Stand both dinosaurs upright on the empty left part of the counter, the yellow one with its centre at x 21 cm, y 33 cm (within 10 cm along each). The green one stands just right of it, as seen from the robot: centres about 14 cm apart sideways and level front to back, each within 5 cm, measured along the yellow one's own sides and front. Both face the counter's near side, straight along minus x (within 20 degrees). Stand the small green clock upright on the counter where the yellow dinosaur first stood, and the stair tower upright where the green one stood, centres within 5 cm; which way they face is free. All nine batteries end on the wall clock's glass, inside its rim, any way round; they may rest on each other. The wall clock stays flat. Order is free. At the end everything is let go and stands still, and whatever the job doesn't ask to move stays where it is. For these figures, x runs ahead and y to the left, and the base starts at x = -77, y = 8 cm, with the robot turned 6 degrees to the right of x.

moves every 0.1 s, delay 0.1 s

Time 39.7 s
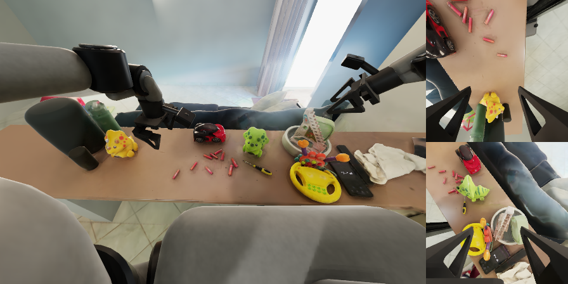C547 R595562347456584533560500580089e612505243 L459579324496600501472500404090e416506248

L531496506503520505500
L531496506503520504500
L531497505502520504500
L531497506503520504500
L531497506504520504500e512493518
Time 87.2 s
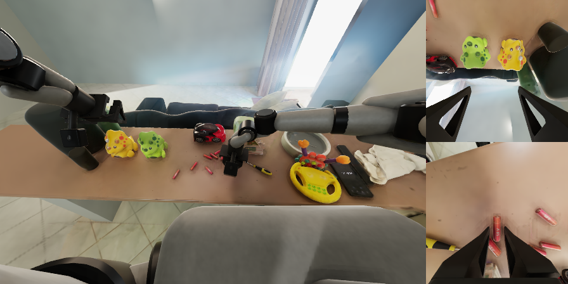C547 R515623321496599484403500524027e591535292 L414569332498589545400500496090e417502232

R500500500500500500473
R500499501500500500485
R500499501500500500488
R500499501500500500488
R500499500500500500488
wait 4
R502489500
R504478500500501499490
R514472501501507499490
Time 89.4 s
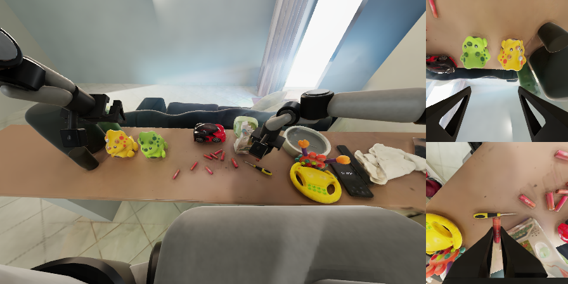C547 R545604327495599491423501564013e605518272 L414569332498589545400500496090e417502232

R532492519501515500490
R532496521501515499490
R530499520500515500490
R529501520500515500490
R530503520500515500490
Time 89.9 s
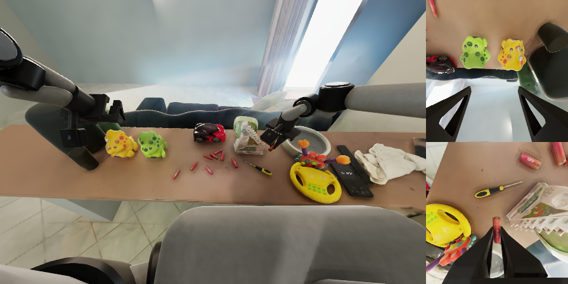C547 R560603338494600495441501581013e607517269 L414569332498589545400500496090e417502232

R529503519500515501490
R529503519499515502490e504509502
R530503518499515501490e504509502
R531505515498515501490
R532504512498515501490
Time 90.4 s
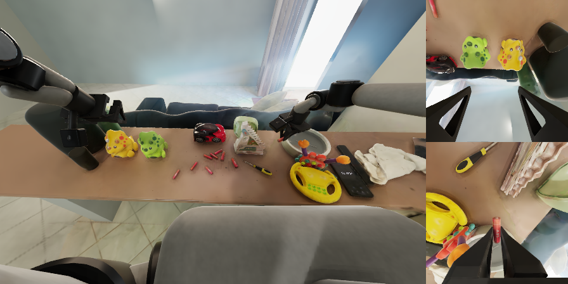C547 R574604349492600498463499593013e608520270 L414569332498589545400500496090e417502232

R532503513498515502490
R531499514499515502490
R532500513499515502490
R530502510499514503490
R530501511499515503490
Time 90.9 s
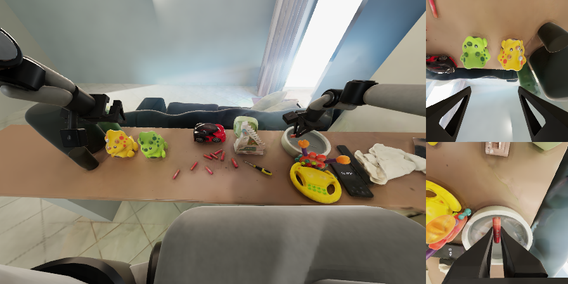C547 R592605356489599500488499599013e609523272 L414569332498589545400500496090e417502232

R531501511499515503490
R530501511499514503490
R526503509499513503490
R524504507499512503490
R518505506499508503490
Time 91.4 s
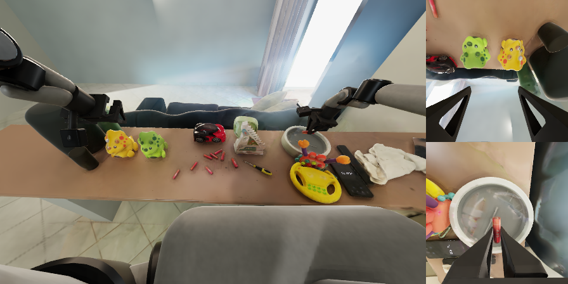C547 R608606362485599503512499599013e609526274 L414569332498589545400500496090e417502232

R516505506499504502490
R506504503
R502506502
R503507502
R503506501
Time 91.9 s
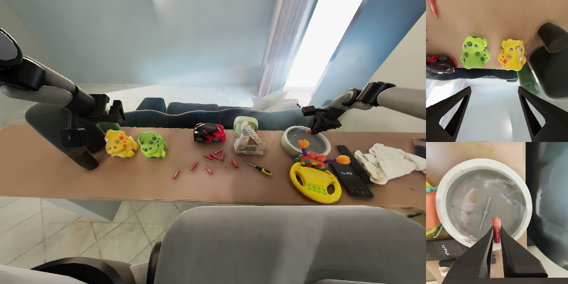C547 R613609364484599503517499599013e608529277 L415569332498589545400500496090e417502232

R501506500
R499506501
R498505501
R498505500
R499505501
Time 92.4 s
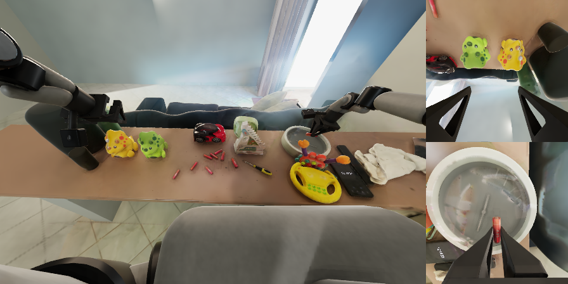C547 R614612364483599502517501599013e608531278 L415569332498589545400500496090e417502232

R499503501
R498503501501500501514
R498503501501499501512
R498502501500499500510
R498500501
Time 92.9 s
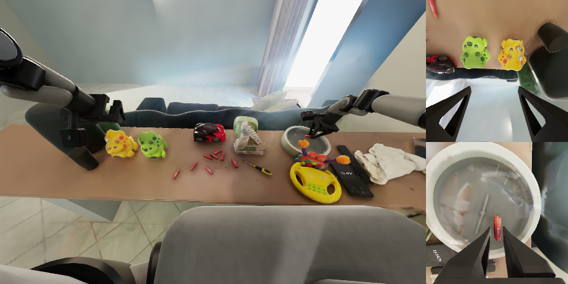C547 R614615363483599502517501599023e607532278 L415569332498589545400500496090e417502232

R498498501
R499498501
R499497501
R499498501
R499498501
R499498500
R499498500
R500499500
R499489500
R497478499
R486470499501492499506
R480469496501485498506
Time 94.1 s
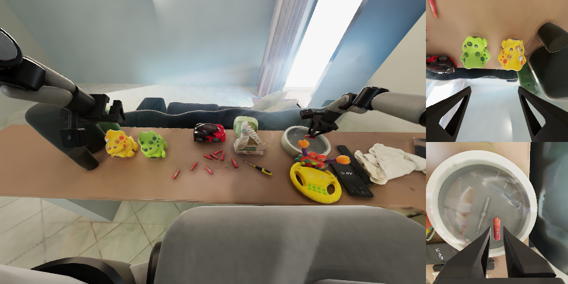C547 R611609364484599502513500599025e608530277 L415569332498589545400500496090e417502232

R473475493500481498500
R471480493500480497500
R470482491500480497500
R469484490500480497500
R470485489501481497500
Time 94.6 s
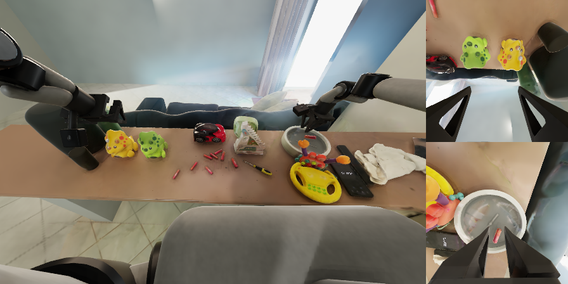C547 R596600360488599498478500598027e608524274 L414569332498589545400500496090e417502232

R470487489501481498500
R470488487501481498500
R470490486501480497500
R470492484501480497500
R470493483501481498500
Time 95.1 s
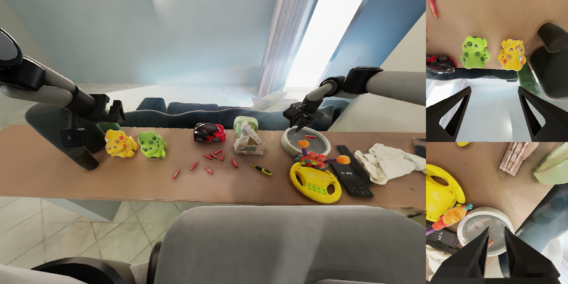C547 R579596354493600497447499585027e608520272 L414569332498589545400500496090e417502232

R471494482501481498500
R471495482501480498500
R470497482501480498500
R470498481501481499500
R469499481501480499500
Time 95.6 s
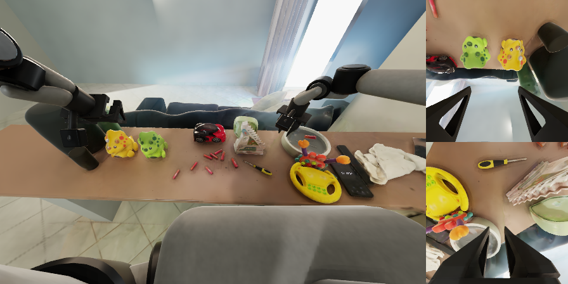C547 R565595345497600496422501563027e607519272 L414569332498589545400500496090e417502232

R469499482502480500500
R467500482502480500500
R466502481501480500500e499506506
R465503482501480500500e498509509
R466506482500480500500
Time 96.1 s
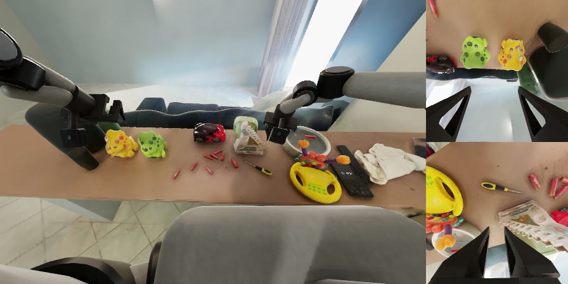C547 R550595337499600499406499533027e606520274 L414569332498589545400500496090e417502232

R467508483500480500500
R465508485500480500500
R464510487500480500500
R464511489500479500500
R467513492499481500500
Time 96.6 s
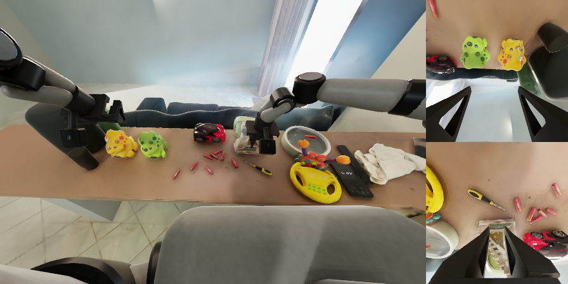C547 R534599331500600501400500500027e602525281 L414569332498589545400500496090e417502232

R470513495499483500500
R477513500500486499500
R480512500500487500500
R488507500499493500500
R491507500499494500500
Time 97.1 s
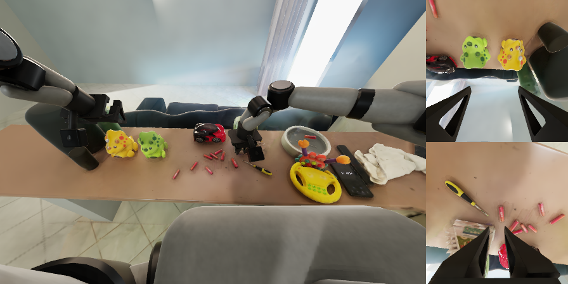C547 R523606330500600499403500477027e595532290 L414569332498589545400500496090e417502232

R492507501500493500500
R493506500500495500500
R494506499500497500500
R497507500500497500500
R497507499499496500500
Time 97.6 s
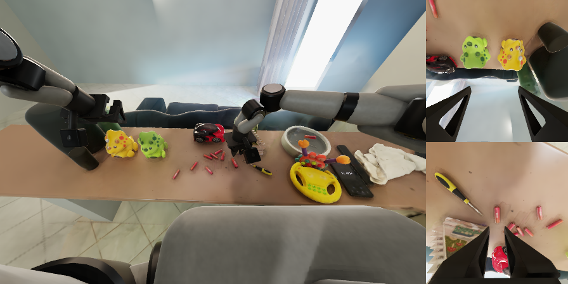C547 R520609330501600500405501470027e593535292 L414569332498589545400500496090e417502232

R498506499
R498506500
R498505499
R499505499
R499505499
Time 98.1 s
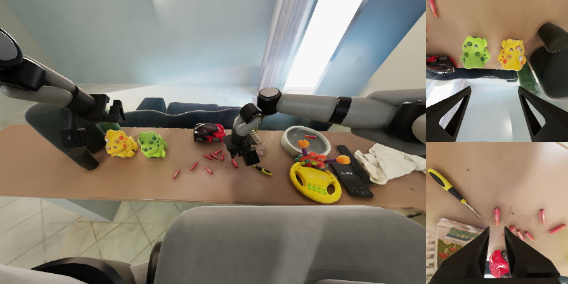C547 R520611330501600500405501468027e592538293 L414569332498589545400500496090e417502232

R499504499
R499501499
hold
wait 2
R499507501
R499515503500499501500
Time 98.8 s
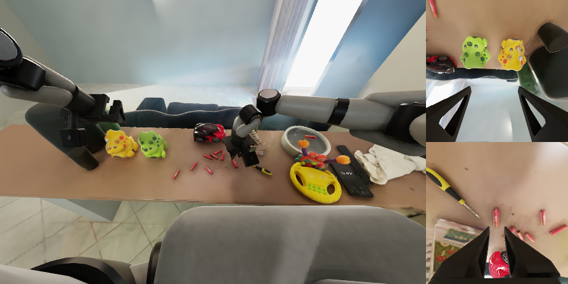C547 R519613330501600500405501468028e591539293 L414569332498589545400500496090e417502232

R500513502
R500510500500498501500
R499509501
R499507501
R500507499
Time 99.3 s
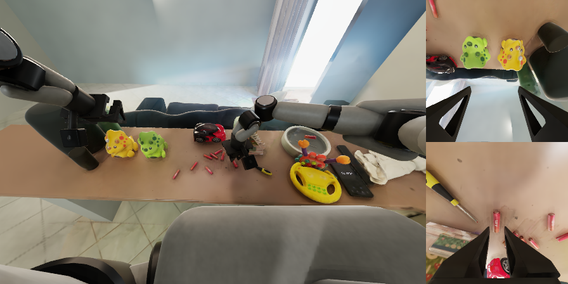C547 R520619331500600500406500466028e591543294 L414569332498589545400500496090e417502232

R499506499
R500506499
R500506500
R500507500
R500505499
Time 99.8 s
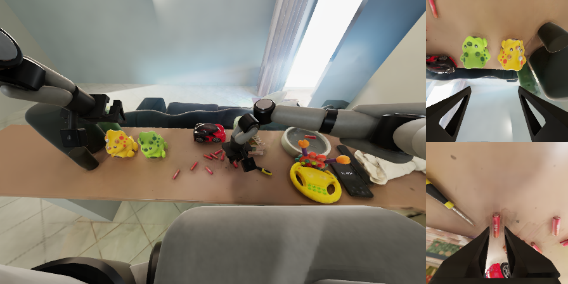C547 R519622331500600500406500466028e590545294 L414569332498589545400500496090e417502232

R500504499
R500504500
R500503500500499500472
R500501499500499500472
R502501500500500499484
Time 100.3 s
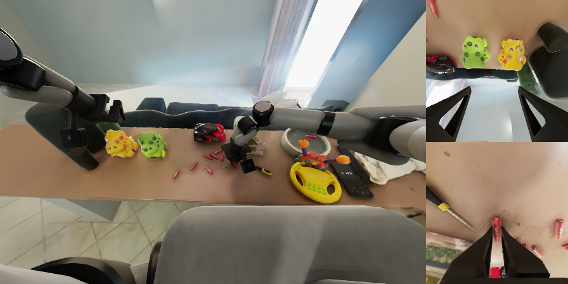C547 R519623331500600500406500465013e590546294 L414569332498589545400500496090e417502232

R502501500500500499488
R501500501500500499488
R501500501500500500488
hold
hold
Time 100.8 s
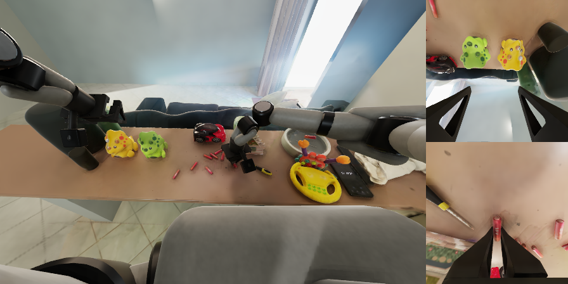C547 R519623331500600500407500465013e591545293 L414569332498589545400500496090e417502232

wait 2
R503490500501502499490
R505479500501503498490
R513471497502511499490
R520468496503517500490
R530474494502520499490
R534478495501521499490
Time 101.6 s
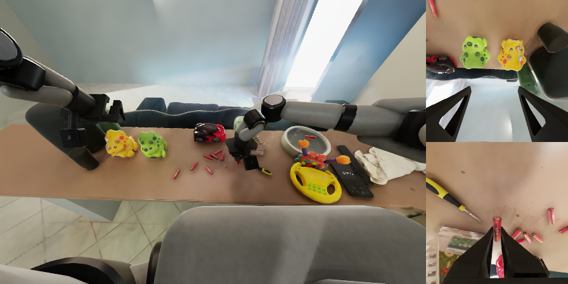C547 R525613330500600503401501484013e597537288 L414569332498589545400500496090e417502232

R534479497502521500490
R535480500502521500490
R535483505501520500490
R533485508501520500490
R531487512502521500490
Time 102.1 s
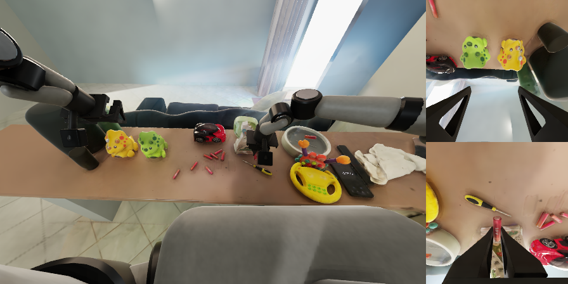C547 R543607331503600504402502519013e606528277 L414569332498589545400500496090e417502232

R530488515502521500490
R529491519501520500490
R529492522501520501490
R530494523501521500490
R529495521501521500490
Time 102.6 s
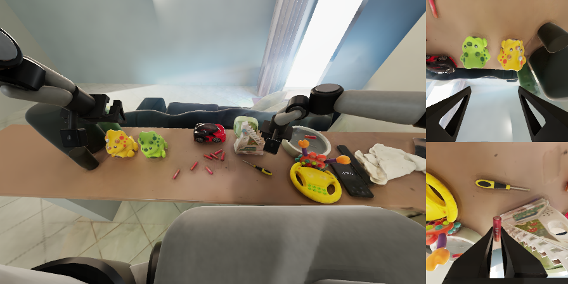C547 R557604340505600505414501552013e609524272 L414569332498589545400500496090e417502232

R528496521501521500490
R530497521500520500490
R531499519499520501490
R530500518499520501490
R529500515499520501490
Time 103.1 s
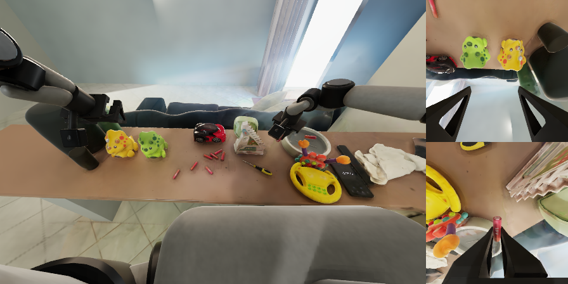C547 R573603351507600504438501578013e609524272 L414569332498589545400500496090e417502232

R529500514499520501490
R529500512499520502490
R531500510499520502490
R532500507499520502490
R532501504499519502490
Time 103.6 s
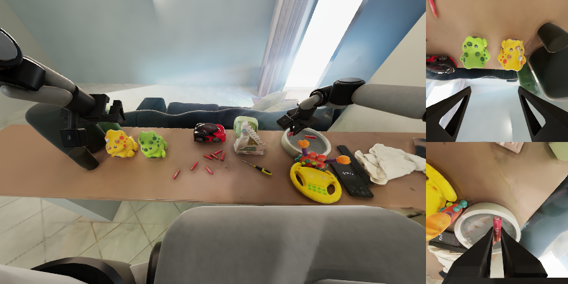C547 R589604358506600502468500595013e610526273 L414569332498589545400500496090e417502232

R533501502499519502490
R534502501499520503490
R534502499500519502490e505505495
R531503497500517502490e505505495
R525507495499515502490
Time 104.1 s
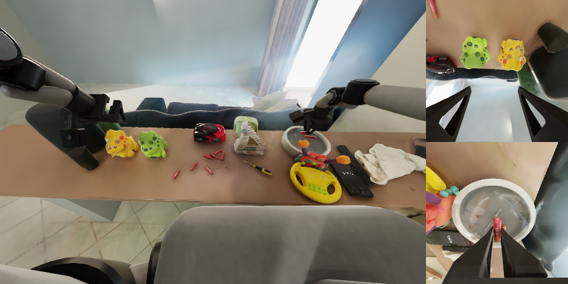C547 R605605360503600501499499600013e611528272 L414569332498589545400500496090e417502232

R519508496499513502490
R511504497500508501490
R506503501501506501490
R506505501501507502490
R504505500501505502490
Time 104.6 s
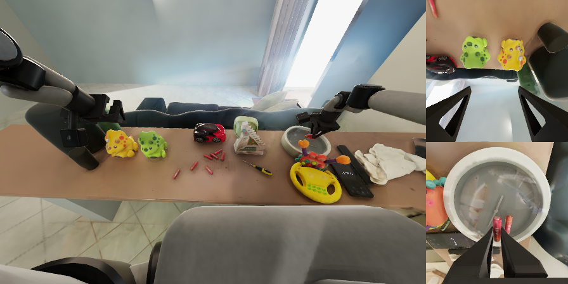C547 R613609358502600499514501599013e611530272 L414569332498589545400500496090e417502232

R501505500
R499504501
R499504502501501500490
R498505502
R496505502
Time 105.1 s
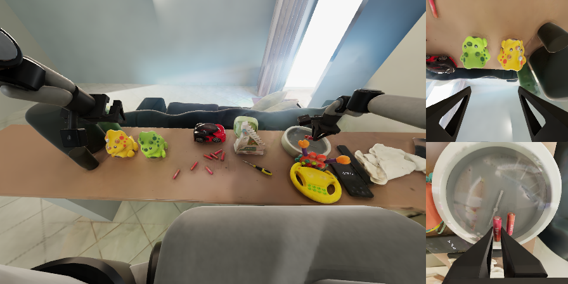C547 R613613357501600499516501599013e611531272 L414569332498589545400500496090e417502232

R498503501
R499503501500501501514
R499503502500501501512
R497502502500500501511
R497499502
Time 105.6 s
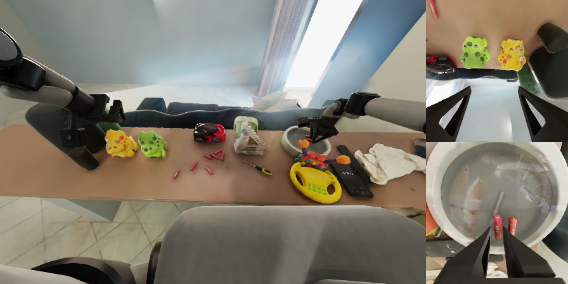C547 R613616357500600498517502598023e611532272 L414569332498589545400500496090e417502232

R498497502
R498497502
R498497502
R498497502
R498497502
R498498501
R499498501
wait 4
R498488500
R496477500501500500500
R485470499502496500506
R480469496501493500506
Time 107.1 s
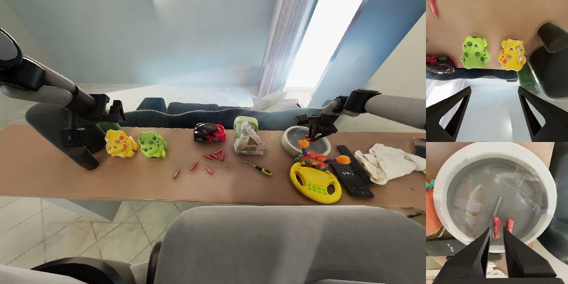C547 R610609359500600502514498599025e611530272 L414569332498589545400500496090e417502232

R473474493499487501500
R470479492499483502500
R469481492499481503500
R469482492499481502500
R469484491499482502500
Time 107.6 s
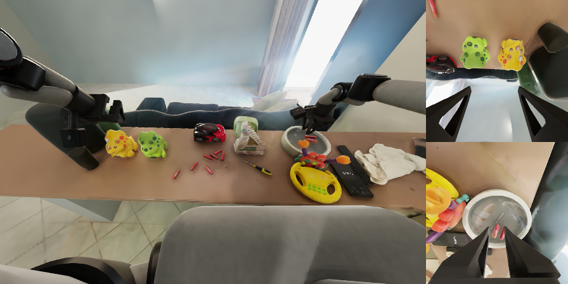C547 R595598356496600501485498599028e612524269 L414569332498589545400500496090e417502232

R467485491499481502500
R468486490498482502500
R468487489498482502500
R466488489498482502500
R464489488498483502500
